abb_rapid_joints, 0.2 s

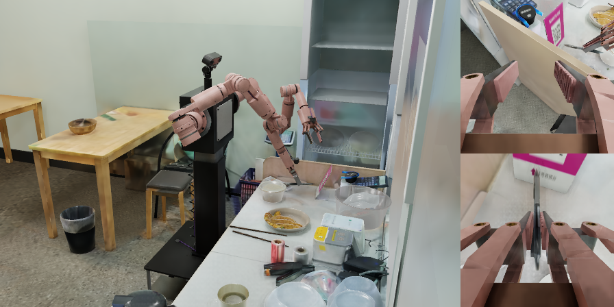R joints 31 114 -68 -71 142 18 54, 498 -73 68, 44 19 -88, 41 -91 1, 9. L joints -127 -91 108 -128 -28 108 -10, 535 173 205, 46 -56 -70, -77 -64 1, 49. Torso joints 50. Base. Camera 840 -1985 912, -32 88 -34, 94 34 0
T_ROB_R: MoveAbsJ [31.4,114.0,-67.5,-70.7,141.8,18.0,54.4], vmax, fine, tool0;
T_ROB_R: g_MoveTo 9.0;
T_ROB_L: MoveAbsJ [-127.2,-91.2,108.3,-128.0,-28.4,108.1,-9.7], vmax, fine, tool0;
T_ROB_L: g_MoveTo 48.6;
Set_torso [50.3];
Set_base [0.0,0.0,0.0];

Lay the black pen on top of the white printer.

T_ROB_R: MoveAbsJ [37.3,108.0,-64.5,-75.1,142.3,20.4,50.7], vmax, fine, tool0;
T_ROB_R: g_MoveTo 2.5;
T_ROB_L: g_MoveTo 49.6;
